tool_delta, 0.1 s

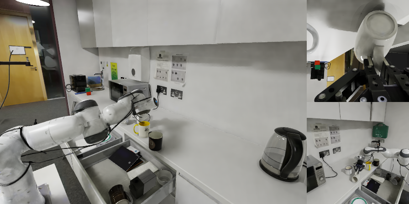R -242 501 1166, -78 50 38, -43 0 -90, 16. Camera 580, 1 31 95, 100 -2 0

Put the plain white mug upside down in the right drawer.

R477501485500500501484
